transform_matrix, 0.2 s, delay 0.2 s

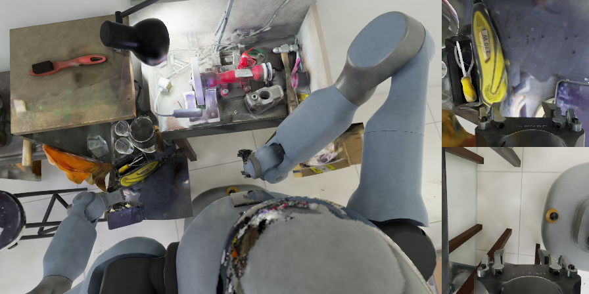R 228 -36 290, 15 19 -97, -98 -10 -17, 55. L 181 478 84, 13 -3 -99, -97 -21 -13, 65. Camera 117 52 1249, 19 -2 -98, -13 -99 0
right matrix: 0.126 -0.981 0.147 0.228 -0.977 -0.097 0.191 -0.036 -0.173 -0.168 -0.971 0.290; gripper: 0.055
left matrix: 0.209 -0.969 0.135 0.181 -0.976 -0.215 -0.031 0.478 0.059 -0.125 -0.990 0.084; gripper: 0.065

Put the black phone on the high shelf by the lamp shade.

right gripper: 0.056
left matrix: 0.113 -0.994 0.008 0.086 -0.992 -0.114 -0.053 0.498 0.053 -0.002 -0.999 0.063; gripper: 0.095
